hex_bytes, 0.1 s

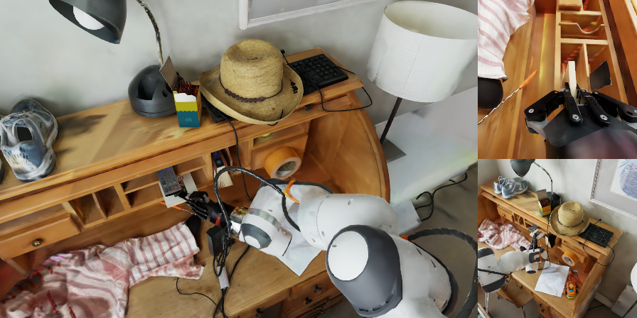R -175 813 580, -88 -2 47, 1 -100 -2, 15. Camera 993, 0 74 67, 100 1 0

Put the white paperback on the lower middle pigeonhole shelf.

8038037FC8097F6806FEF
